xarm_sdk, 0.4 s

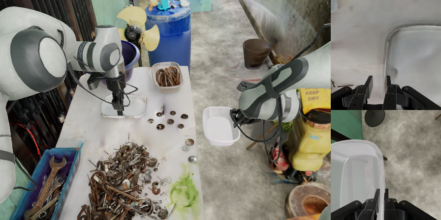R 631 -264 -10, 27 22 -94, -7 -97 -25, 11. L 679 224 56, -11 0 -99, 99 -4 -11, 28. Camera -104 45 753, 74 -1 -67, -3 -100 -3
right.set_servo_cartesian([630.8, -264.1, -10.4, -165.3, -14.1, -7.9])
right.set_gripper_position(101)
left.set_servo_cartesian([678.9, 224.3, 55.6, -173.6, 0.2, 87.4])
left.set_gripper_position(271)

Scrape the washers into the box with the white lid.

right.set_servo_cartesian([636.4, -227.4, -52.1, -165.6, -14.3, -7.8])
right.set_gripper_position(5)
left.set_servo_cartesian([685.0, 224.2, 44.0, -173.6, 0.2, 87.2])
left.set_gripper_position(273)
